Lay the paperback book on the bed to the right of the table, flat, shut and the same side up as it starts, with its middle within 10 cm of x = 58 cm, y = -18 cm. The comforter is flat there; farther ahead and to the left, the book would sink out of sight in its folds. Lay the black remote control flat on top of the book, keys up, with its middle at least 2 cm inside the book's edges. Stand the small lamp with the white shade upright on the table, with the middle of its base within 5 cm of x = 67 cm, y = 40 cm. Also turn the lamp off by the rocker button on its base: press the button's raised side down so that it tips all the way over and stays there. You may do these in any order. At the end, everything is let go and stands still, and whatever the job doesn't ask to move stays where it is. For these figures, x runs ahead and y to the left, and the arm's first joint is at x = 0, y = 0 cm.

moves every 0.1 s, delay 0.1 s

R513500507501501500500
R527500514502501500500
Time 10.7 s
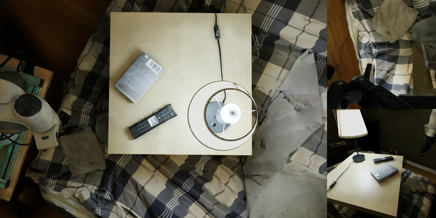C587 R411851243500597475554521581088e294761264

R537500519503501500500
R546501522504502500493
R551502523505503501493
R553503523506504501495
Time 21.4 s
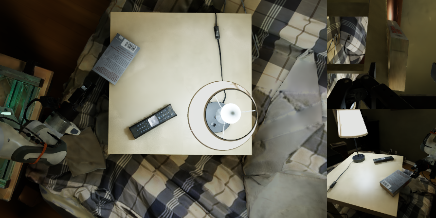C587 R438863296562500579500400500079e351752242

R499499502
R500498501
R500498501
R501498500
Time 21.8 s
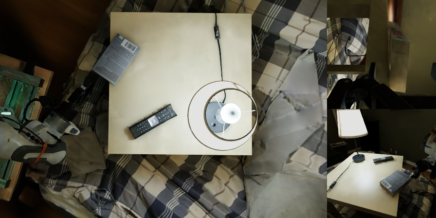C587 R437864296561500579500400500079e351752243

R501498499
R501498499
hold
hold
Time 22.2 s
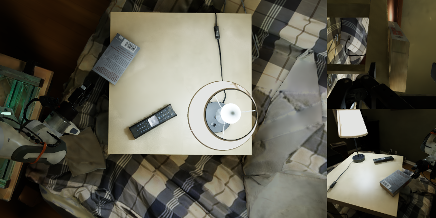C587 R438863296562500579500400500079e351752243

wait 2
R505498509
R511499517
R518499527500499500493
R524501535499499500493
R525504535498498501488
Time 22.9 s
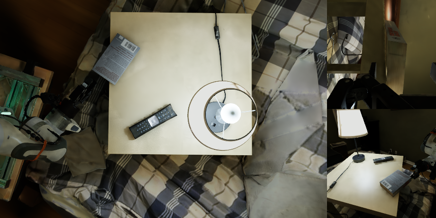C587 R440861299563498578499400498074e351752244

R524509533498498502494
R521512526498498502490
R518514520498499503495
R514515513498499503460
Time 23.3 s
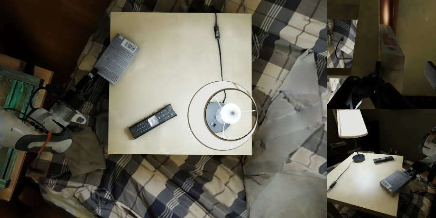C587 R445859307562497578498400498062e353753246

R511514510498499502460
R508513508498499502460
R507511507498499502460
R507510507498499502461
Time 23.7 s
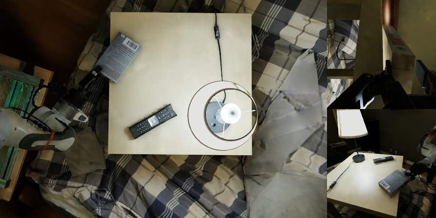C587 R446861308562498578499400498035e355753246

R507508507498499501469
R507508506498499501469
R505507505499500501469
R503505502
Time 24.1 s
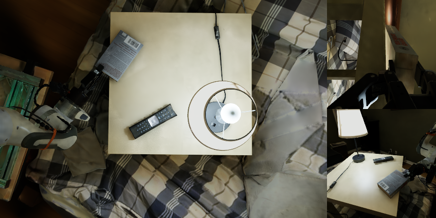C587 R447862310561499579499400499031e357754246

R501503499
R499502498
R498502497
R498495497
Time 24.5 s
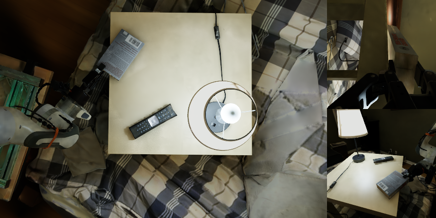C587 R448863311561499579499400499030e358754246

R498489497
R498476496
R497463496
R496457496
R494453498
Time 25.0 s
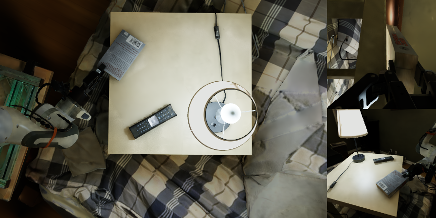C587 R449861310562501578501400500030e355753246

R491461499
R490472499
R489481499
R490487500
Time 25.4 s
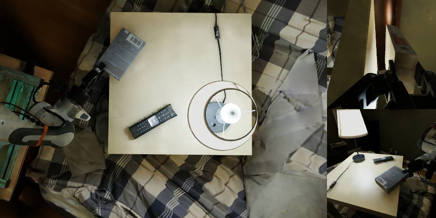C587 R450853310562501578500400501030e346751248

R492488500
R493488501
R494488501
R495489500
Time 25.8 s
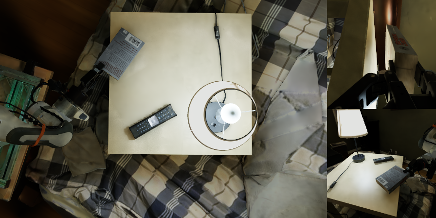C587 R448852310562501578501400501030e344751249

R497492499
R499496498
R500499498
R502501498
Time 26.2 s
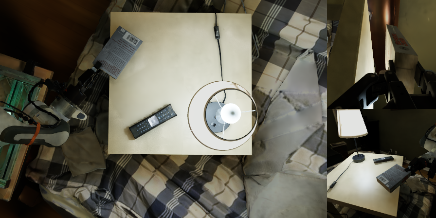C587 R447850310562500579500400500030e340750249

R502502499
R502502499
R502502500
R501502501
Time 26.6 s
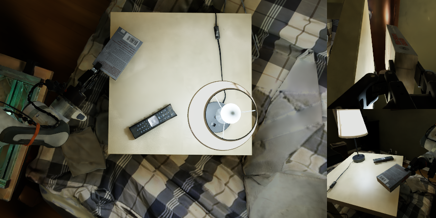C587 R447850309562500578500400500030e339750250

R501502502
R501502502
R501502501
R502501501
hold
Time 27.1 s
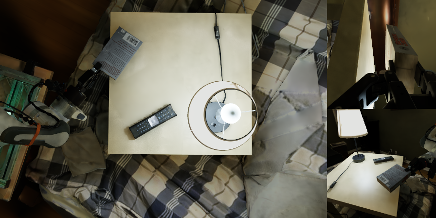C587 R447850310562500579500400499030e340750249

R502500500
R502499500
R502499500
hold
hold
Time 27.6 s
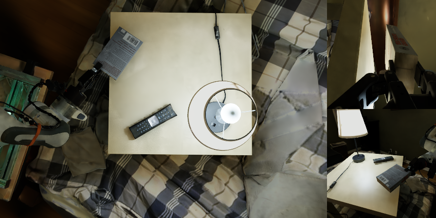C587 R447850310562499578500400499030e341750249

hold
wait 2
R497500486
R494499471
R490498457499500501490
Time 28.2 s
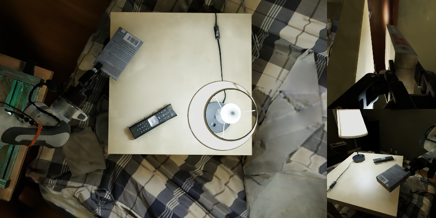C587 R447850309562500579499400500030e341750249

R487496449
R483494448500501502490
R482491460
R481490462
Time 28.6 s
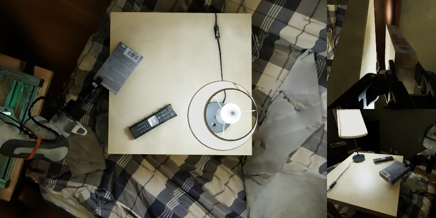C587 R447852294562502578500400502030e340750246

R479489462502501501490
R479489457
R481490463
R482490462501501501490
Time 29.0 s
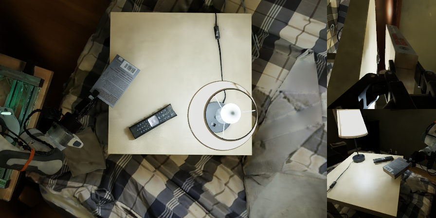C587 R444851283563502578500400503030e336750245

R482490461
R481490457501501502490
R484490464
R485490463
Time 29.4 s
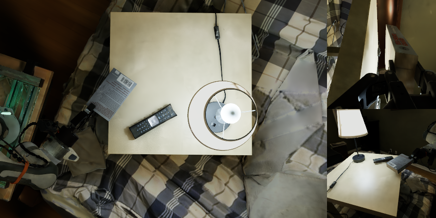C587 R441850270564503577501400504030e334750243

R485489463
R484489458502501501490
R488489464
R489489462
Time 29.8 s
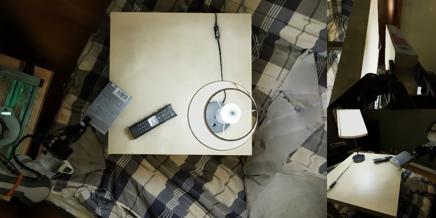C587 R438850258565503576501400504030e333750242

R490490461501500502490
R489491457
R492492463
R492493462502501501490
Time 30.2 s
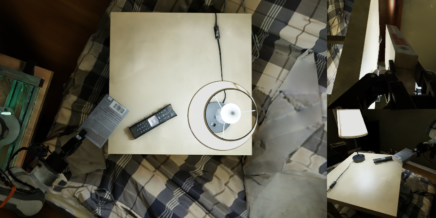C587 R435848247566505575502400505030e332750240

R492494460
R491495456502500502490
R492495462503500502490
R493496460503500502490
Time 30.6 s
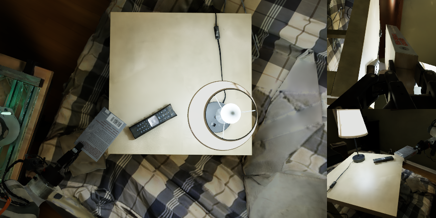C587 R432847235567505574502400505030e332750237

R492496460502500502490
R491497455
R493496464
R494498462
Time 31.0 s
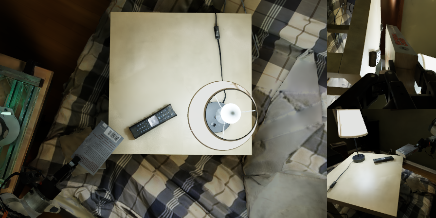C587 R430847223568506573502400506030e335751233

R494501460502500502490
R494502457
R493506453502501502490
R494508452502501502490
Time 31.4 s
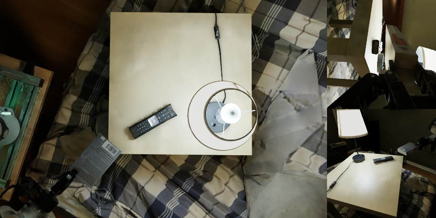C587 R428848211569507573503400506030e338752227

R495509457
R496513458501500502490
R497517458
R498516464501500502490
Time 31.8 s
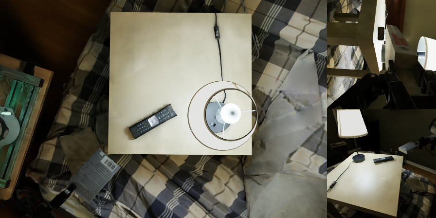C587 R426851198570508571505400506030e343755219

R498521464500500501490
R499525464500500501490
R499523469
R500527470500500500490
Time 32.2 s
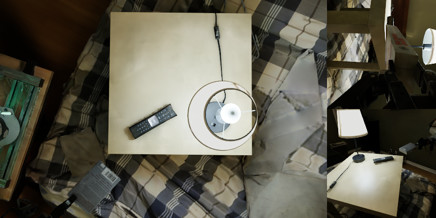C587 R426858187572510569507400506030e348760211

R501530470499501501490
R502528474
R504531474499502500490
R506534474499502500490
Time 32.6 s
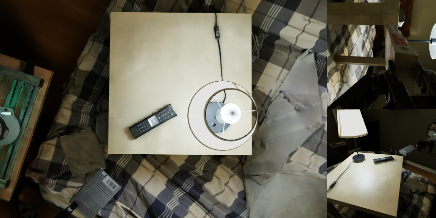C587 R425868180572511568509401507030e353766203

R508534476499503500490
R511538477499503500490
R513541478499504501490
R514544479498504501490
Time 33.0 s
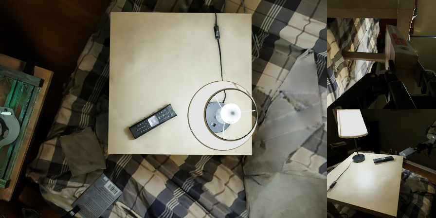C587 R425878174573513567510401508030e357773196

R515547480498504501490
R516548482497504501490
R517549483497505501490
R515538486498504501490
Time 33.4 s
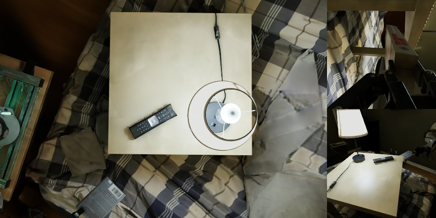C587 R427892170575514565511401509030e361781189

R515538486498504501490
R515539485498504502490
R515544483497505502490
R514537485497504502490
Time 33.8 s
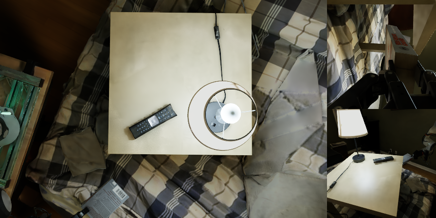C587 R429904168577516562513401509030e365790185

R514539486497504501490
R515541485497504501490
R516545484497505502490
R514537486498504502490
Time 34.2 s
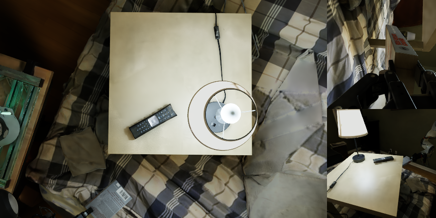C587 R431916165578518560514402511030e367798181

R514539486498504501490
R514541485497504501490
R515545483497505502490
R514538485497504502490
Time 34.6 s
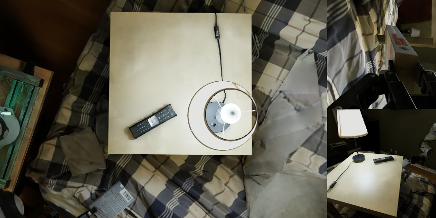C587 R433927163579520558516402512030e368807178

R514540486498504502490
R515541485497504501490
R516545483497505501490
R514538485497504501490
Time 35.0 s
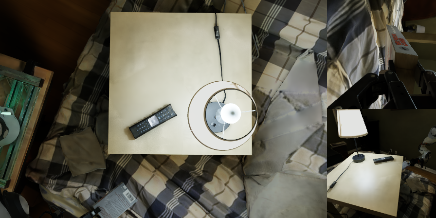C587 R435939161580521556517402513030e369817175

R512536487498504501490
R511533488498503501490
R511529489498503501490
R510526489498503501490
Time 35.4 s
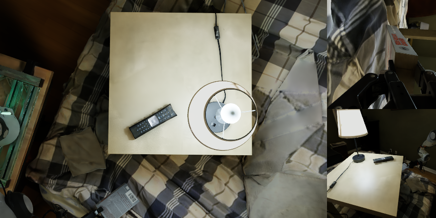C587 R437950159581522554518403513030e369827174

R510521490498503501490
R509518491498503501490
R509514491
R508512492
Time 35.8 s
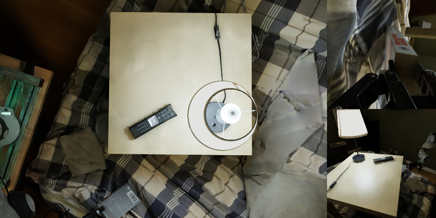C587 R437956158582523553518403513030e369833174

R508511492
R508511493
R508511493
R507508494
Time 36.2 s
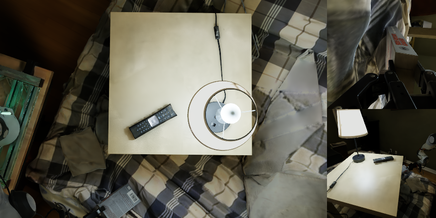C587 R437959158582523553518403514030e368836174

R507505493
R507502493
R507501493
R507501494
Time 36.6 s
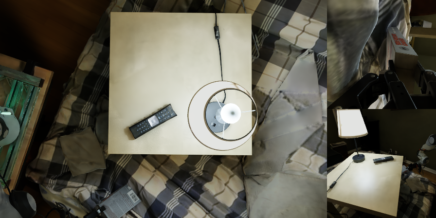C587 R438960158582522553518403514030e368837174

R506501494
R506501495
R504501497
R502501498
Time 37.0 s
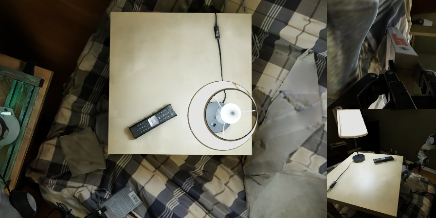C587 R439960157583523552518403514030e368838174

hold
hold
hold
hold
hold
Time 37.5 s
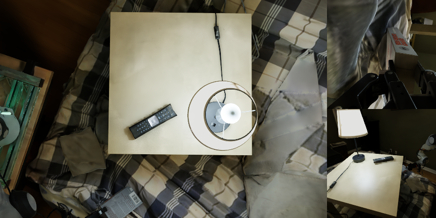C587 R440960156583523551518403514030e368838174

hold
R499502501
R498502501
R498502502
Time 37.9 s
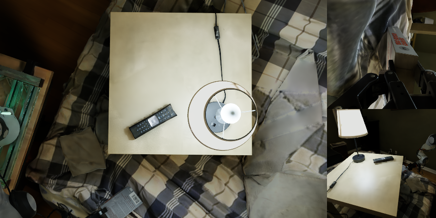C587 R440960156583523551519403514030e368837174

R498502502
R498502502500499501522
R498501502500499501522
R498501502500499501522
R500497504501499499515
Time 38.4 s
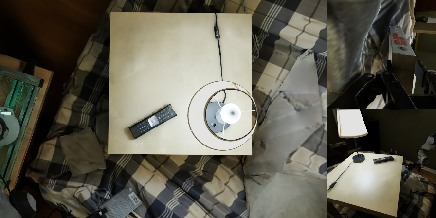C587 R439962155583526550521403515041e368837174

R501495504501498498507
R501494503
R501494502
R500494502
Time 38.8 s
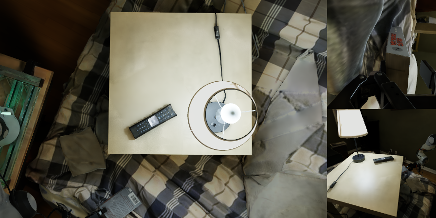C587 R439962156582526550521403515052e369837174

R500495501
R499496501
R499497500
hold
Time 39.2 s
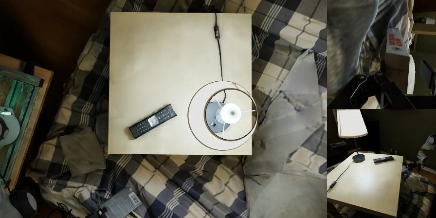C587 R439961157582524551520403514052e369837174

R502502501496500507508
R505505503492500515508
R508508505488501522515
R511507508486501526508
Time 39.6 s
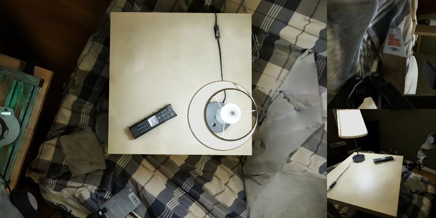C587 R440962156580530551525405518061e371834175

R505503505488502523510
R495500501490503519500
R480500493494504512500
R468502485497505507500
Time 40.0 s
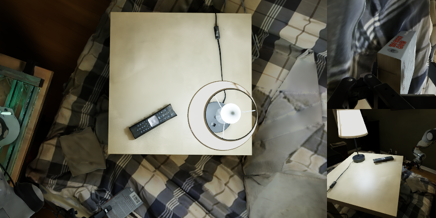C587 R443963157571551548542414530072e379824181

R465493483497504504500
R468483484496501503500
R481459495493494502500
R492439504490489502500
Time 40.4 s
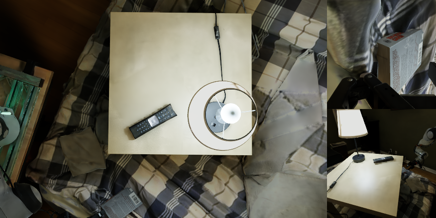C587 R435961152569557546547418532072e379818181

R505426519488485502500
R511422530486484503500
R516426541485483504500
R516431547483483504500
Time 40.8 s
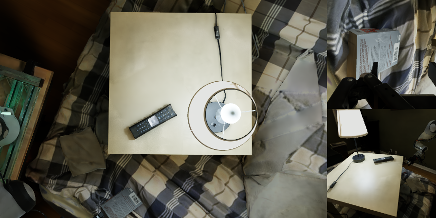C587 R437941154562561550540421546072e378802187

R516435549483484504505
R514437548483484504505
R513437546483484504505
R513437543483485504500
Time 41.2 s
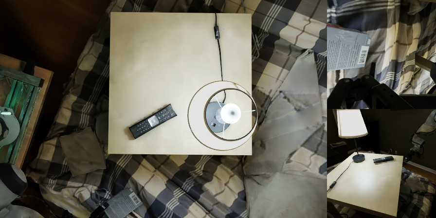C587 R446921168551569551531429564077e378782202

R514436541483485504500
R515435540483486503500
R516435539483486503500
R518436538483486503500
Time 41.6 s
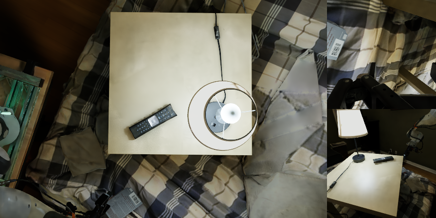C587 R452901181540577549520440578078e372768216

R519437537483486502505
R521439537483486502505
R523442538483486501505
R525445539483486501500
